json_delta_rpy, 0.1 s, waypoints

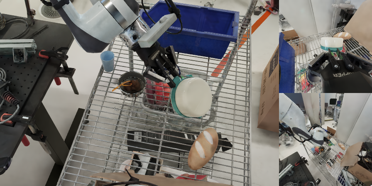R 750 119 103, 74 -25 -62, -32 -95 1, 26. Camera 796 -420 823, -16 53 -83, 96 28 0

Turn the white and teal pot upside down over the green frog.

{"arm": {"position": {"x": -40.6, "y": 14.1, "z": -60.0}, "rotation": {"roll": 4.8, "pitch": 11.4, "yaw": 0.4}, "grip": 0.00}}
